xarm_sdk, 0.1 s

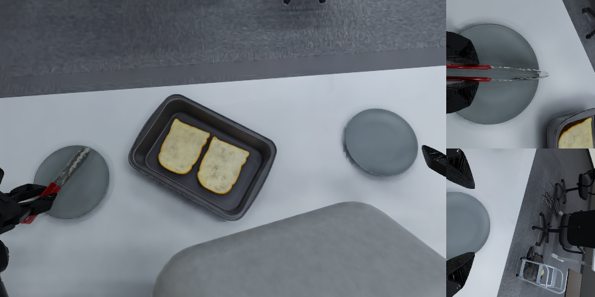R 377 -433 221, 73 34 -59, 41 -91 -1, 92. L 309 475 65, 44 -30 -85, -56 -83 0, 23. Camera 146 38 870, 32 -1 -95, -3 -100 0
right.set_servo_cartesian([377.2, -433.1, 220.9, -178.7, -54.1, 23.3])
right.set_gripper_position(850)
left.set_servo_cartesian([308.7, 475.0, 64.7, 179.7, -32.1, -33.9])
left.set_gripper_position(213)

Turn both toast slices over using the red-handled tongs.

left.set_servo_cartesian([306.8, 476.0, 46.7, 179.4, -32.0, -34.5])
left.set_gripper_position(0)
